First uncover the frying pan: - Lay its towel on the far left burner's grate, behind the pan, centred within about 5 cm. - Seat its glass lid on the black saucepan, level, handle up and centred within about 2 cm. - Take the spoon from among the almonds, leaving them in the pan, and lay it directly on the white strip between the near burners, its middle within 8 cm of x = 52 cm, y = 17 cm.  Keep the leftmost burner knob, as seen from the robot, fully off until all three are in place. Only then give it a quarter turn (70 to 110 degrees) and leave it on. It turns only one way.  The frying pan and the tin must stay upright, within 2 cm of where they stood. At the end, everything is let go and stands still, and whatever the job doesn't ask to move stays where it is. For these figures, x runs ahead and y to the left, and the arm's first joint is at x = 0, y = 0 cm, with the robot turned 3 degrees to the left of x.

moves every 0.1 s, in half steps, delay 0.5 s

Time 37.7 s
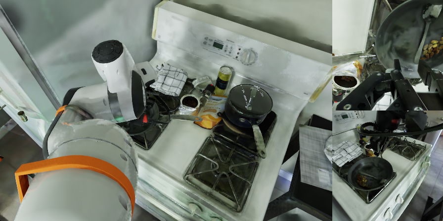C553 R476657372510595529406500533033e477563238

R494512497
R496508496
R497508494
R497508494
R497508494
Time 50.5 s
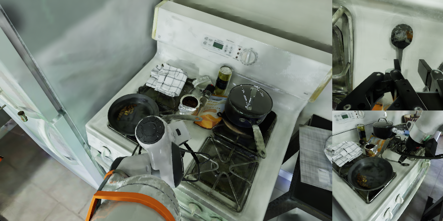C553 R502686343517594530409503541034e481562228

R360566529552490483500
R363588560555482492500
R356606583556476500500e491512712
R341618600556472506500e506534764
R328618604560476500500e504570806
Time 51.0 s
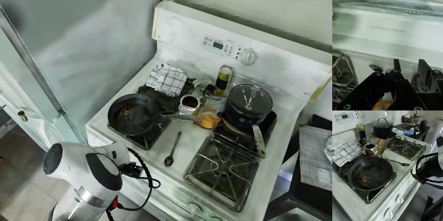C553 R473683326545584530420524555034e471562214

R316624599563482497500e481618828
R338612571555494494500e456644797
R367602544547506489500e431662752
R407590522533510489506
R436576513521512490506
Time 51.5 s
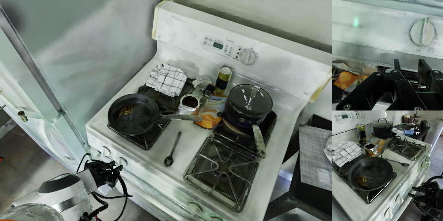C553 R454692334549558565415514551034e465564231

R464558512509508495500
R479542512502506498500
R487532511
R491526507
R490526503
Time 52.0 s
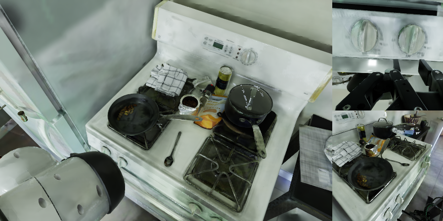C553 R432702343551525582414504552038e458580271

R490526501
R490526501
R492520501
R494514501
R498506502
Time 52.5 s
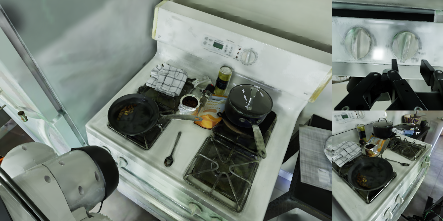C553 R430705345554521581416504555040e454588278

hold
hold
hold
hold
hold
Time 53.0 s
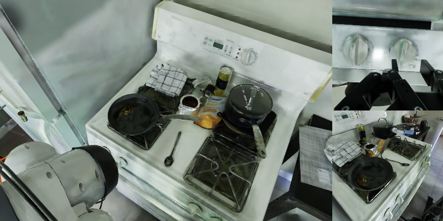C553 R428708345554522581416504555040e453590280

hold
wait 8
R502500496
R502500496
R513504507
R522508520
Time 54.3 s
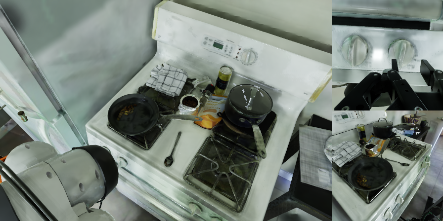C553 R428708345554523581416504555040e453591280

R531512533
R534514540
R530514535500500502495
R525512529500500502495e532512521
R512510519e526512519
R505510509
R498512502498500502464
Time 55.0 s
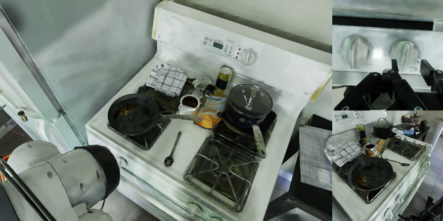C553 R431709348554522581416504554040e454590280

R494512497498500502464
R492512497498500502467
R498512498498502500476
R504514498496504500484
R504514498498502500484
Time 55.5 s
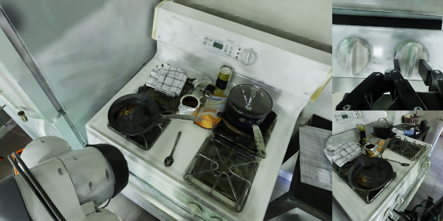C553 R436709352554522582416503554034e457591281

R504514498498502500484
R504514498
R504514498
R504514498
R504514498
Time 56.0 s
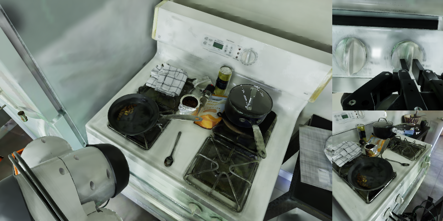C553 R434709352552522582415502553016e458591281

R504514498486498482490
R504514498476494465490
R504514498458486439490
R504514498448482422490
R506514497436476403490
R506514497427474390490
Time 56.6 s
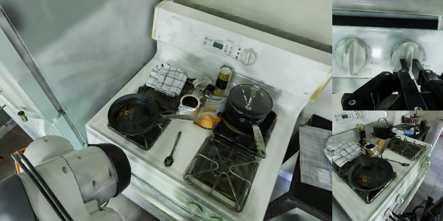C553 R434709352553522582415503553016e458591282

R508514497424472385490
R509512495424474385490
R511512495432478400490
R511512495441482415490
R513510495454490437490
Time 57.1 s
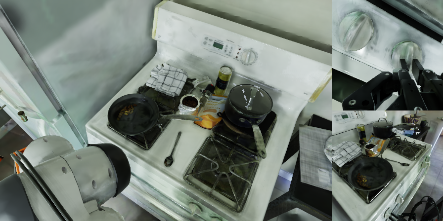C553 R434709353552522582426559532015e458591282

R513510495465494454490
R513508495477500473490
R513508495485502486490
R515508496490506495490
R515508496494506497490
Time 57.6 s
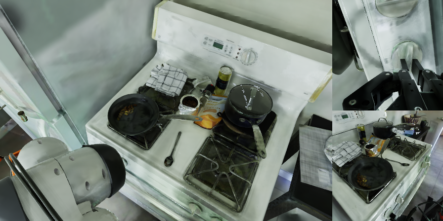C553 R433710353551521583471595494015e456591281

R515508496494506499490
R515508496494506499490
R515508496494506499490
R515508496496508502490
R515508496496508502525
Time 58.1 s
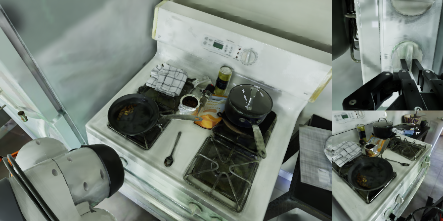C553 R433710353551521583487598484015e455591281

R515508496496508502525
R515508496496508502525
R506502499498506502517
R496494500500502500508
R490488501
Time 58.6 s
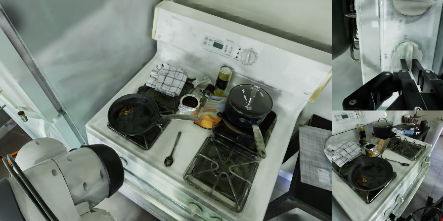C553 R433710353551521583487598483015e455591281

R490486503
R494488503
R500492502
R502496500
hold
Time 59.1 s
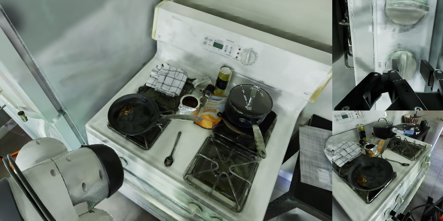C553 R436713352554523581487597481040e455591281

hold
R494498483
R485494470
R474490457
R467484448
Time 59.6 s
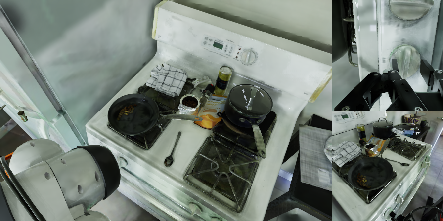C553 R434711352554522581486597482040e453591280

R473480455
R482478462
R493480475
R502484484
R505486490
R505488492
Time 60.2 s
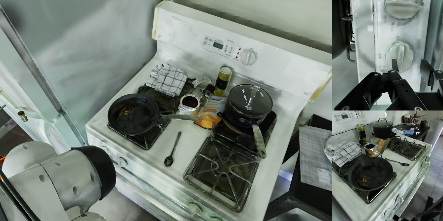C553 R430711346553525581486597480040e452590278

R505488492
R505488492
R503492492
R503496494
hold
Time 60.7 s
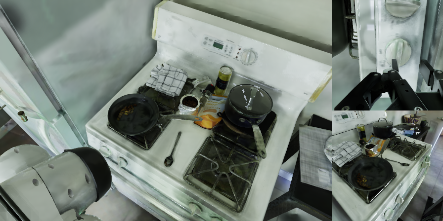C553 R429710344553525581486597480040e451589277

hold
hold
hold
hold
hold
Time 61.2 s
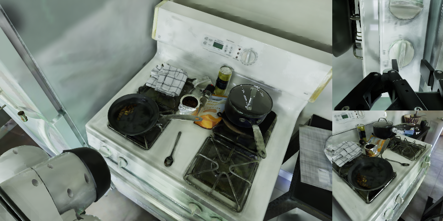C553 R429708343553522582487597482040e450589277

hold
hold
hold
hold
hold
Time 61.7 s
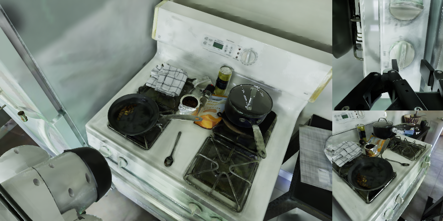C553 R429708343554522581487597482040e451589277

hold
hold
hold
hold
hold
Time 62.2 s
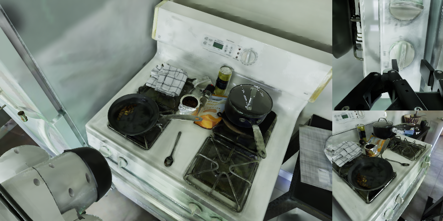C553 R429708343554522581487597482040e451589277

hold
hold
hold
hold
hold
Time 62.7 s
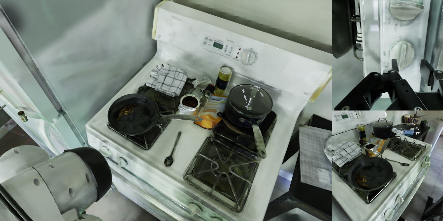C553 R429708343554522581487597482040e451589277

done
